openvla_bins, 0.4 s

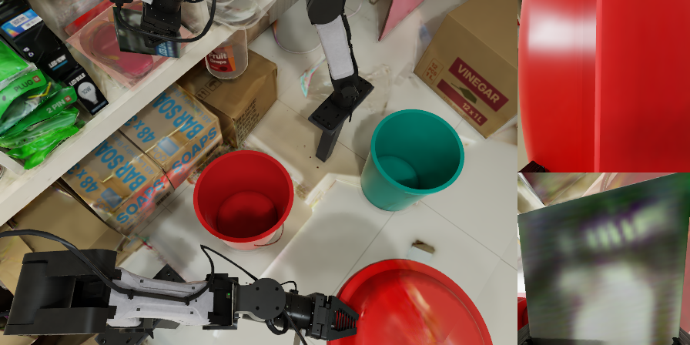R -223 -288 729, -53 36 77, -8 -92 38, 53. L 166 257 595, 98 22 2, -11 39 91, 42. Camera 1163, 0 -41 -91

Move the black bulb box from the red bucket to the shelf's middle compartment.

103 105 147 124 138 161 138 128 128 128 128 128 128 99
